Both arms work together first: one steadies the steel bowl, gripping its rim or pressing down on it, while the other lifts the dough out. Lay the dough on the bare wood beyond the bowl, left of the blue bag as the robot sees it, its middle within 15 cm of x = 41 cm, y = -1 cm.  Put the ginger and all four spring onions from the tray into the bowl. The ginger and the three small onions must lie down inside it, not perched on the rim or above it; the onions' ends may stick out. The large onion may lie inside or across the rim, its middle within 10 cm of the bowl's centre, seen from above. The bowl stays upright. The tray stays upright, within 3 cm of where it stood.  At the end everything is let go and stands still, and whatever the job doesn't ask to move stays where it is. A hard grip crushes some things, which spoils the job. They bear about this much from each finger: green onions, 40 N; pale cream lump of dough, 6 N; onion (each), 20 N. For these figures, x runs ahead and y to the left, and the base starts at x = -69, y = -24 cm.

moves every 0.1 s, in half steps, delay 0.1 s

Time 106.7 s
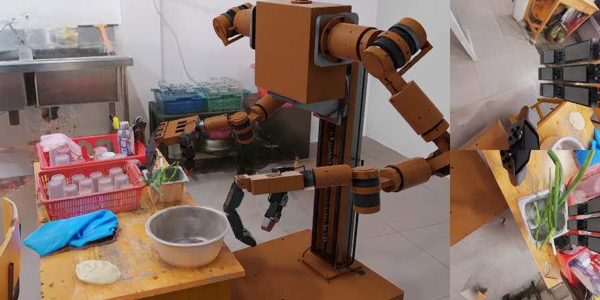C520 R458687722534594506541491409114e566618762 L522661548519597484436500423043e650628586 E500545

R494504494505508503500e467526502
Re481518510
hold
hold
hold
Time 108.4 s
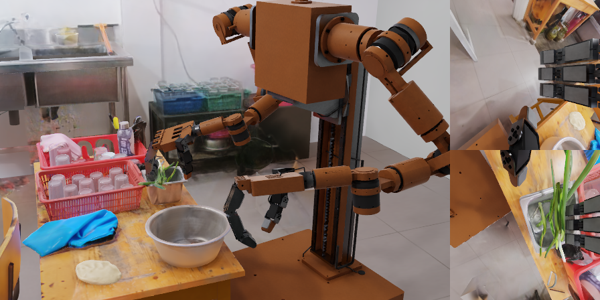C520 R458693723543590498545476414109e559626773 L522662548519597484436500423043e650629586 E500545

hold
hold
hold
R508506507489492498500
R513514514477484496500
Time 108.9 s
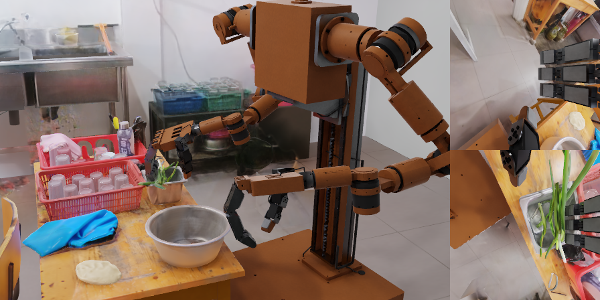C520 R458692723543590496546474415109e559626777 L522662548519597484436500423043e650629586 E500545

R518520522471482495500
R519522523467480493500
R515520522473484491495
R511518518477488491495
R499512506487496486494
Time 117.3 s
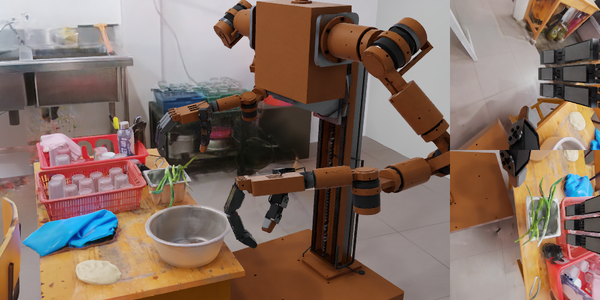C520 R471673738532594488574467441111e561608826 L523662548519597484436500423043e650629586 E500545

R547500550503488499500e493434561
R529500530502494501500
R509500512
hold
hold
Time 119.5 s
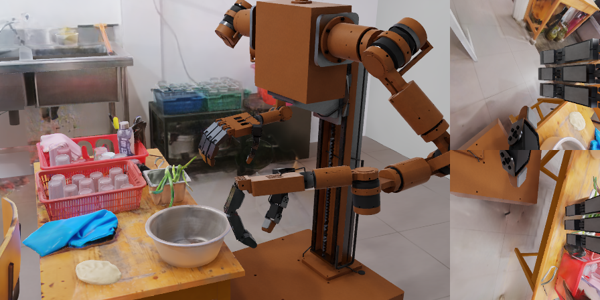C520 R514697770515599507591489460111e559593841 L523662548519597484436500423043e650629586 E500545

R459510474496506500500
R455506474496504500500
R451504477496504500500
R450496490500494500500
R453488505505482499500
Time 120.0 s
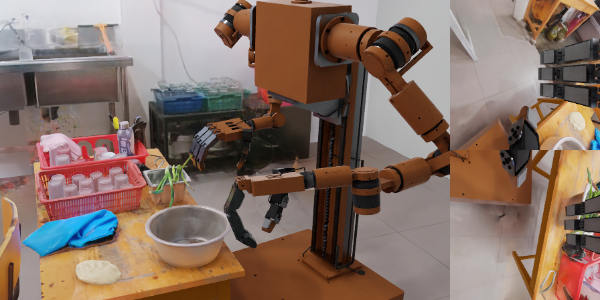C520 R502699764515599503591488459111e555598840 L523662548519597484436500423043e650629586 E500545

R452484519508474498500
R452482523508468498500e435464557
R448486526510466499500e425464554
R445490524510466499500
R452490519507470500500
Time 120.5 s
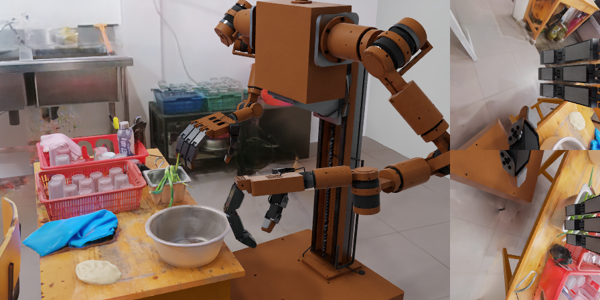C520 R490695769515598513598488482111e541592852 L522662548519597484436500423043e650629586 E500545

R459490516507474500500
R480490511504486500500
R499488509
R519488507500504500500
R527488509500506500500
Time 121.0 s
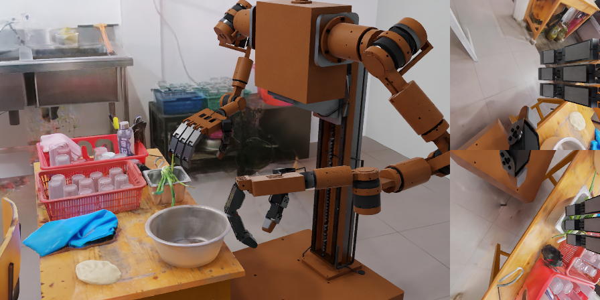C520 R485693771513597519599488496111e528586858 L523662548520597484436500423043e650629586 E500545

R527470502499510497500
R524454495500514496500
R525436480498520492500
R527422469495526488500
R512438451494534487500e594482469
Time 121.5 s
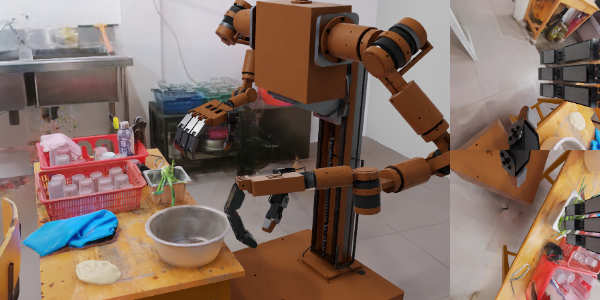C520 R491681769518597516597484483111e538580857 L523662548520597484436500423043e650629586 E500545

R495458432493538489500e619516442
R469474413493540489500
R447480396492544491500
R439488405492540493500
R441496418492534493500e594572333
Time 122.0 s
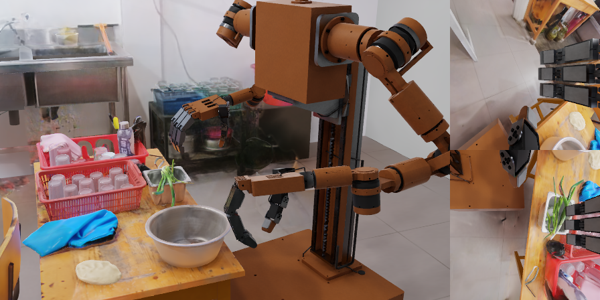C520 R483671746531595500581474448111e568590832 L523662548519597484436500423043e650629586 E500545

R440502428493528496500e564562336
R439504433494526499500
R458502453496518500500
R475500472497510501500
R488500489
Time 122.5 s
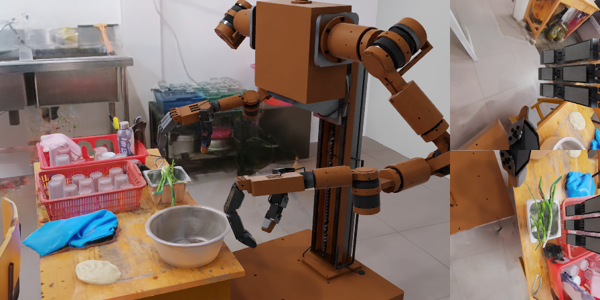C520 R471672732531594490570470435111e579603801 L523662548519597484436500423043e650629586 E500545

R496500495
hold
hold
hold
R486512492
R473526482498504499500
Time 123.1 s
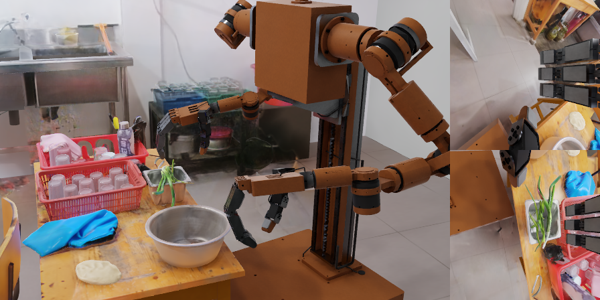C520 R469673731531594490569470434111e578606797 L523662548519597484436500423043e650629586 E500545

R469538478
R470544476499504497500
R480544486
R493544496
R498546499501502498500
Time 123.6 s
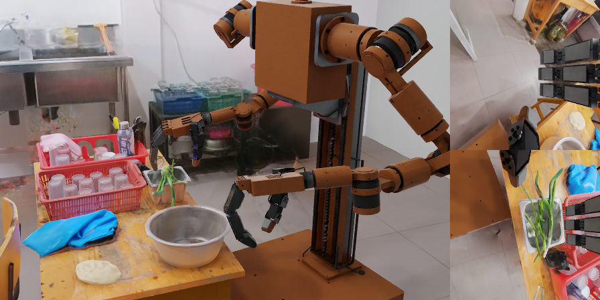C520 R463684726533594488567468433111e573613791 L523662548519597484436500423043e650629586 E500545

R499546502502502497500
R500540500500500496500
R500534500500498496500
R502530501500498493500
R505528503499498490500
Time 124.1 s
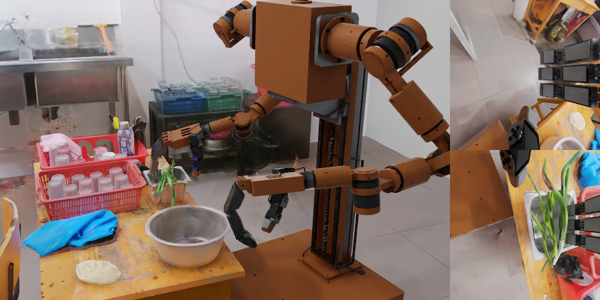C520 R464695727536593489566467432111e569617790 L523662548519597484436500423043e650629586 E500545

R506524501499498486500
R506520501500496484500
R505512499498496483500
R503506499498496483500
R494500499500494477489
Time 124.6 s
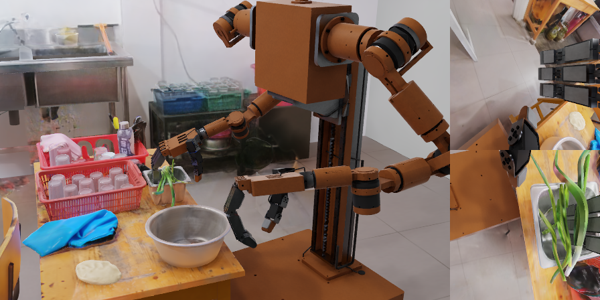C520 R465701727551586491562457435111e568617781 L523662548519597484436500423043e650629586 E500545

R487496499501492470489
R483492497497496468490
R487498506506492469487
R489502512511490476492
R493500505506492482490
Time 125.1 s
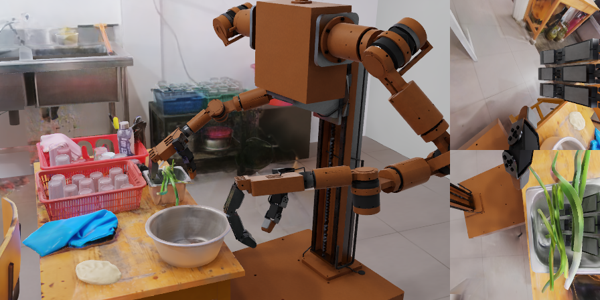C520 R462700727570571495554442438081e563619761 L522662548519597484436500423043e650629586 E500545

R496500500503494488495e468526512
R499504497501494491493e474526529
R499504502504494493495
R501502498502496492493
R499500497501498494494e479520529
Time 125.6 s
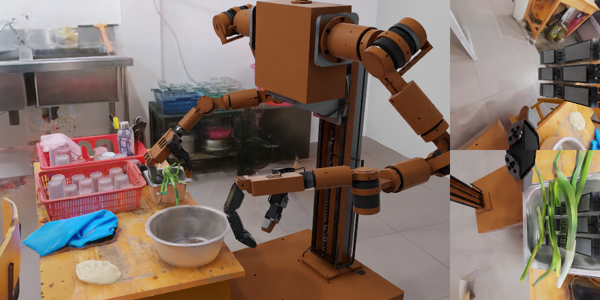C520 R461700727578563501551438440062e554625762 L522662548519597484436500423043e650629586 E500545

R496498495500500496492e480522539
R492500502504498498494
R489496496502500497492
R488494493501500498494e474518522
R488494493501500498491e475520536
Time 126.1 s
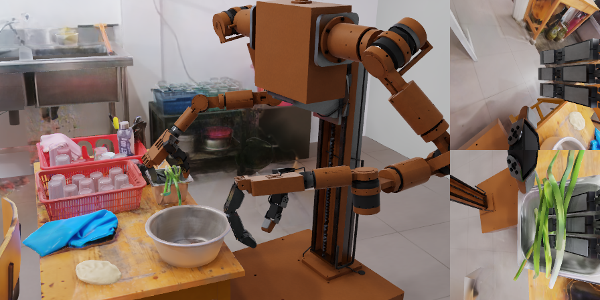C520 R459699725580560501548437439039e550628765 L523662548519597484436500423043e650629586 E500545

R488500500503498499491
R489502496499498502489
R490504494499500502492e483512529
R490506494499500502489e481512533
R491504499
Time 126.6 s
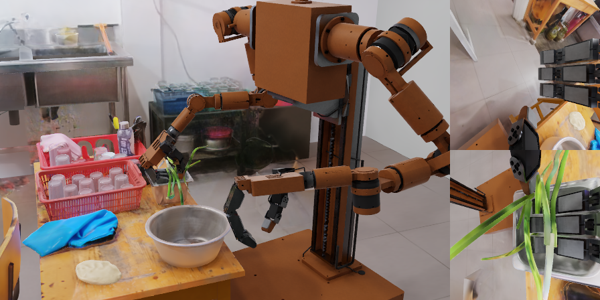C520 R456700724580560500548436440012e545632772 L523662548519597484436500423043e650629586 E500545

R496502500
hold
Re496502514
Re496502514
hold
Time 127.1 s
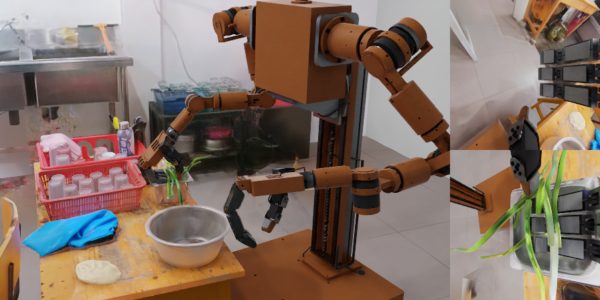C520 R455700724580561501549437440012e543633774 L523662548519597484436500423043e650629586 E500545

hold
hold
hold
hold
hold
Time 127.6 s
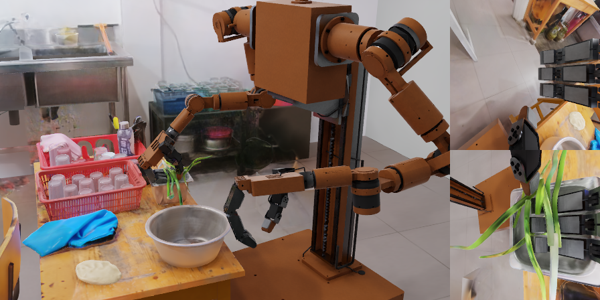C520 R455700724579561501549437440012e543633775 L523662548519597484436500423043e650629586 E500545

hold
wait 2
R503500490 B499495501
R507500481 B498490501
R507500476 B497485500
R507500476 B496482500
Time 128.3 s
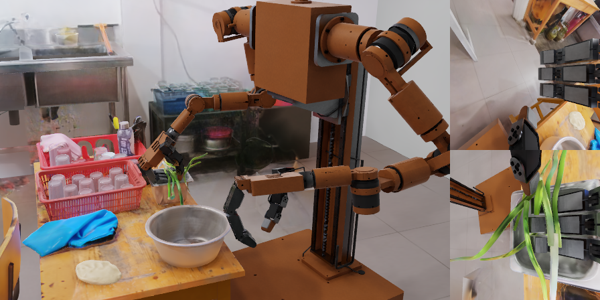C520 R456701723580560501549437440012e543633774 L522662549519597484436500423043e650629587 E500545

R508498479 B496481500
R508498479 B496481500
R507500476 B496481500
R507500476 B496481500
R508498477 B496481500
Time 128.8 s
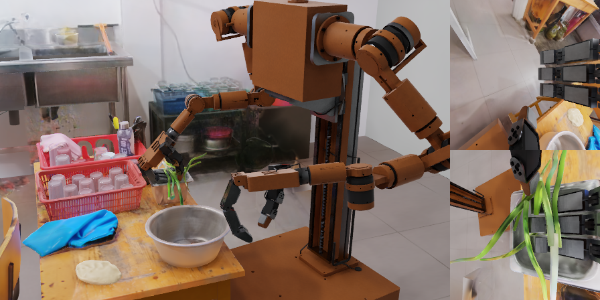C520 R456701722580560501549437440012e542632775 L520662555519597484436500423043e648629593 E500545

R508498479 B496480500
R508500479 B496480500
R508500477 B496480500
R507500476e501498494 B496480500
R504498486e499502502 B497486500
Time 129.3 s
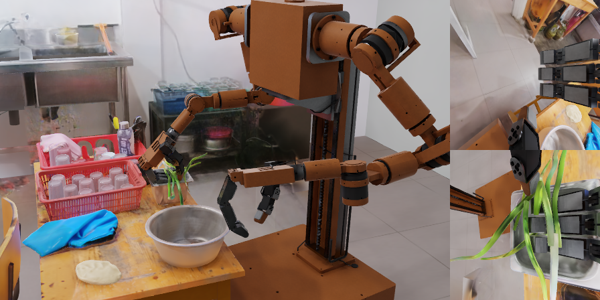C520 R456701723580560501549437440012e542630777 L518662561519597484436500423043e646629599 E500545

B498491500
B499495500
hold
hold
hold
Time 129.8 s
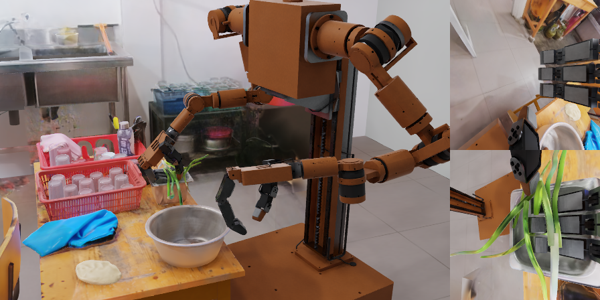C520 R455700724579561501549437440012e541630779 L517662564519597484436500423043e645629602 E500545

hold
R503500490 B499494500
R506500482 B498489500
R508500479 B497485500
R509500477 B496482500
R506500478 B496481500
R506498478 B496481500
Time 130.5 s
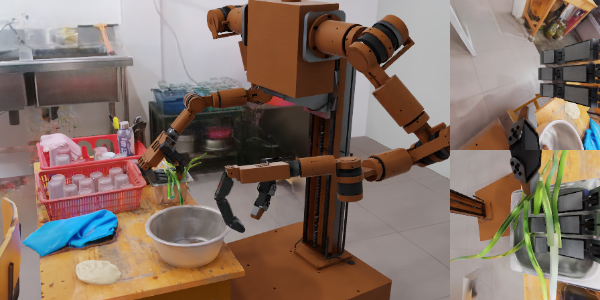C520 R456701723580560501549437440012e541629779 L516662567519597484436500423043e644629605 E500545

R508498479 B496481500
R509500477 B496481500
R509500477 B496481500
R508498479 B496481500
R506498478 B496481500
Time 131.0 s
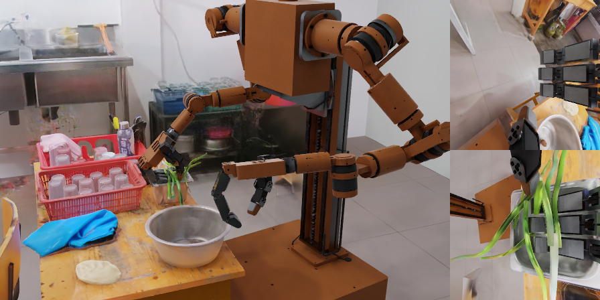C520 R456701723580560501549437440012e540627781 L514662573519597484436500423043e642629611 E500545

R507498476 B496481500
R509498477e500498496 B496481500
R508500479e499498497 B496481500
R505500480 B496481500
R508500479 B496481500
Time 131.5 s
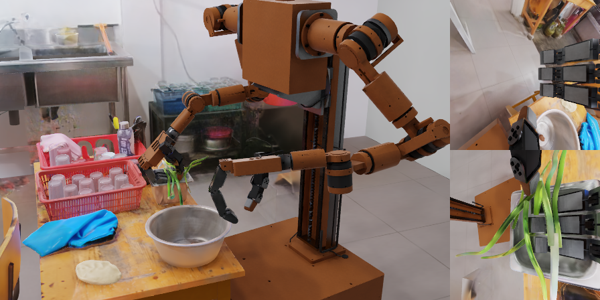C520 R456700723580561501549437440012e538626784 L512662579519597484436500423043e640629617 E500545

R506498478 B496481500
R508500479 B496481500
R508500479 B496481500
R508498479 B496481500
R506498478 B496481500
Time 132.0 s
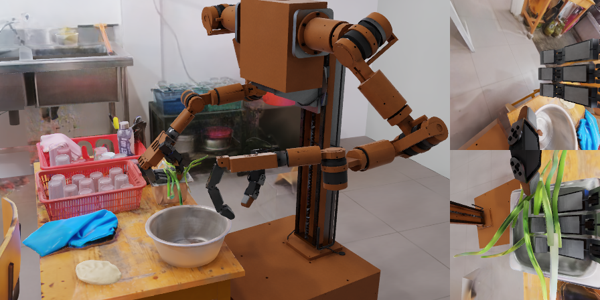C520 R456700723579561501549437440012e536625788 L510662585519597484436500423043e638629623 E500545

R506500478 B496481500
R508500479 B496481500
R508498479 B496481500
R508498479 B496482500
R507500481 B496482500
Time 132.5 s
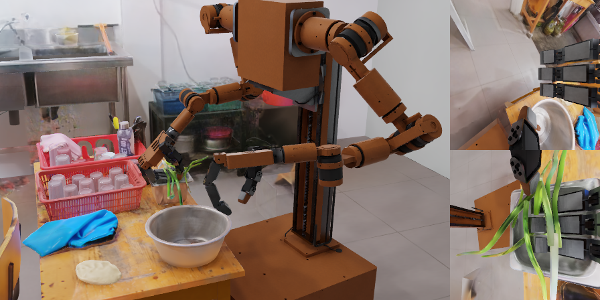C520 R456700723579561501549437440012e532626793 L508662591519597484436500423043e636629630 E500545

R508500479 B496482500
R508500479 B496481500
R506498478 B496481500
R505498480 B496481500
R508500479 B496481500
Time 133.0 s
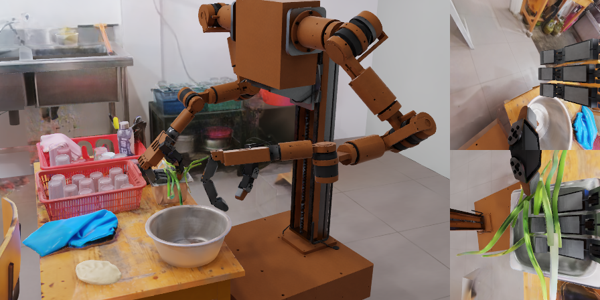C520 R456700723579561501549437440012e528626798 L506662597519597484436500423043e634629635 E500545

R508500479 B496481500
R508498479 B496481500
R504500489 B497486500
B498490500
B499495500
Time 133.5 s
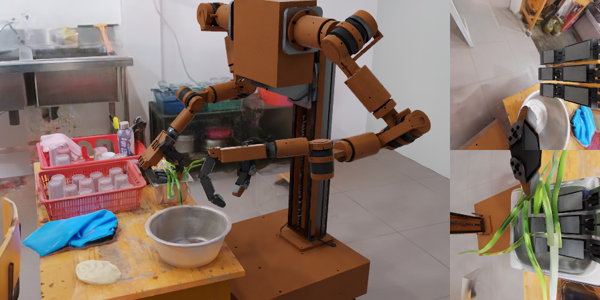C520 R456700724579561501549437440012e524627802 L505662602519597484436500423043e632629640 E500545

hold
hold
hold
Re500506500 Le503502495
Re502512501 Le505506491
Re503516499 Le505510487
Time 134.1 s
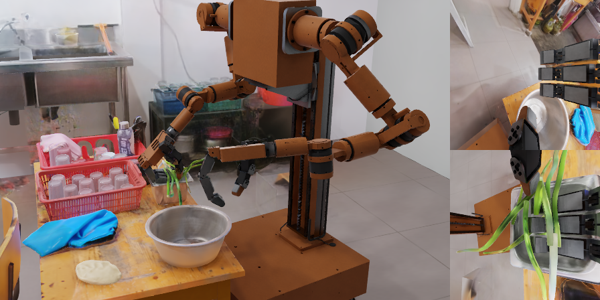C520 R455700725579561501549437440012e524627803 L504662603519597485436501423043e632629641 E500545

Re502518501 Le507510488
Re503518499 Le507510483
Re502518501 Le507510483
R500496500e503518499 L500496500e508510482
Re500518500 Le508508482
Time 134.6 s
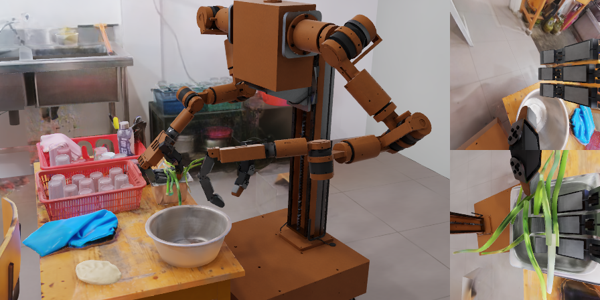C520 R455701725579561501549437440012e524631803 L504662603519597485436501423043e633631638 E500545

R500494500e503518499 L500494500e509508480
Re500520500 Le509508480
R500492500e501520498 L499494502e509506477
R500496500e500518500 Le509506480
R500494500e501518498 L500494500e508506479
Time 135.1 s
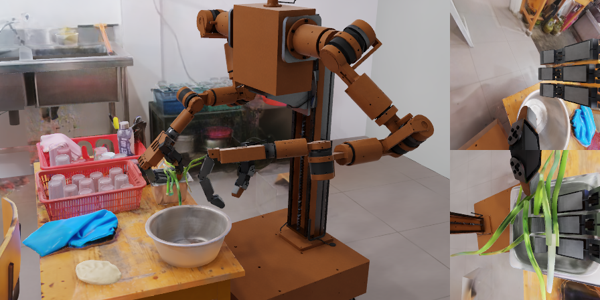C520 R455701725579561501549437440012e524635803 L504662603519597485436501423043e634633634 E500545

R500496500e500518500 L500496500e508506479
R500492500e501518498 L501492503e509504477
R500496500e500518500 L500496500e508504479
R500494500e501518498 L500494500e507504476
R500494500e502524497 L500494500e508508474
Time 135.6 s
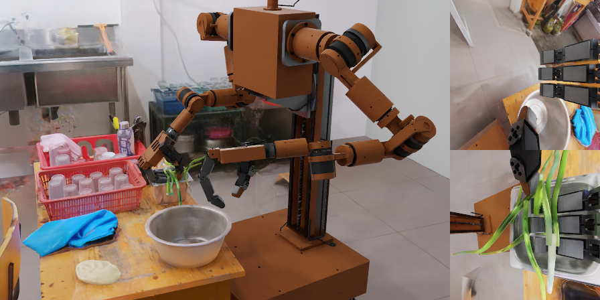C520 R455701726579561502549437440012e524638803 L504662603520597485436501423043e636634632 E500545

Re499522497 Le506506478
R500494500e499518497 L499494502e507504476
R500496500e498518499 L499496502e506502478
R500492500e499518497 L499492502e507502476
R500494500e500522496 L500492500e506506473
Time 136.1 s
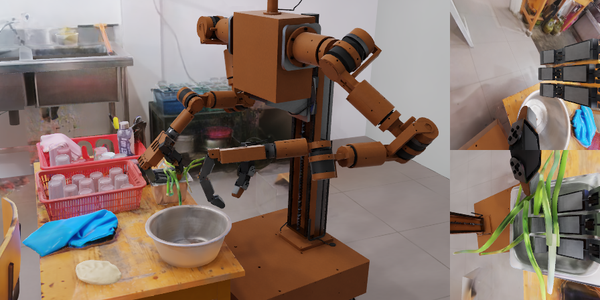C520 R455701725579561502549437440012e523642803 L504662603520597485436501423043e637635628 E500545

Re499520497 Le506504478
R502494501e499520497 L501496503e507502476
R499496502e497520498 L499496502e506502478
R500494500e498518496 L499492502e504502477
R500496500e498518496 L500496500e500512488
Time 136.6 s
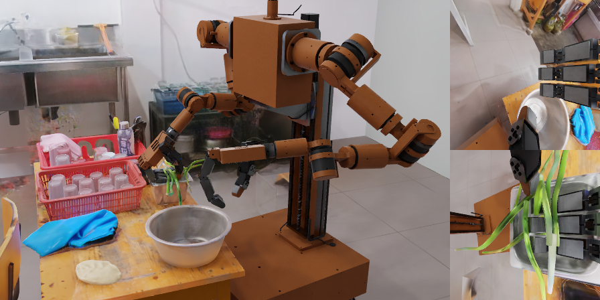C520 R455701725579561501549437440012e523646802 L504663603520597485436501423043e638637624 E500545

R500492500e498518496 L499492502e492528502
R500494500e495522497 L500494500e482544515
R500496500e498524496 L500494500e473556526
R500496500e497526494 L500496500e458572536
Re498526492 Le468558523
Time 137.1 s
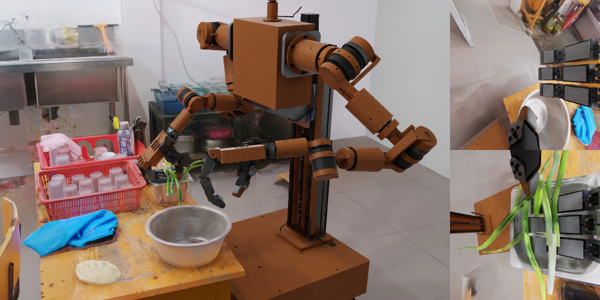C520 R455701725579561502549437440012e522648802 L505662603520597485436501423043e635643629 E500545

Re500524493 Le482540503
Re500524493 Le484536500
Re500524493 Le484536500
Re501522494 Le487532495
Re502522492 Le492526491
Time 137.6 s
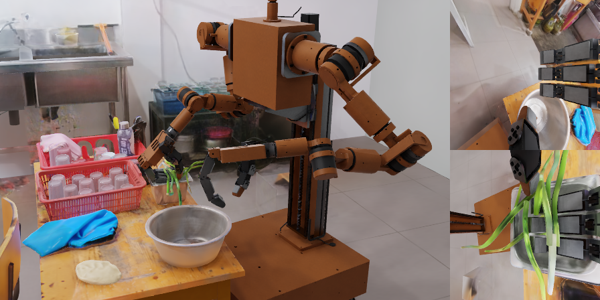C520 R455700725579561502549437440012e522649802 L505662603520597485436501423043e632646633 E500545

Re502522492 Le495524485
Re501522494 Le496522484
Re501522494 Le497520482
Re502522492 Le498520480
Re502522492 Le498520480
